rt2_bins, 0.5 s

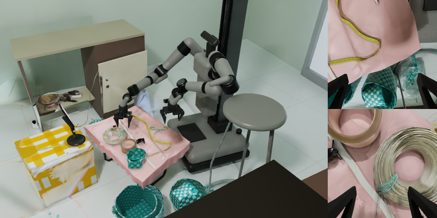R 578 15 95, 15 31 -94, 91 -41 0, 67. L 305 171 178, 1 -1 -100, -100 2 -1, 89. Camera 833 1501 1242, -28 -78 -56, -94 34 0

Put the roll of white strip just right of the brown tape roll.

0 135 132 99 128 128 128 62 128 128 128 128 128 128 3
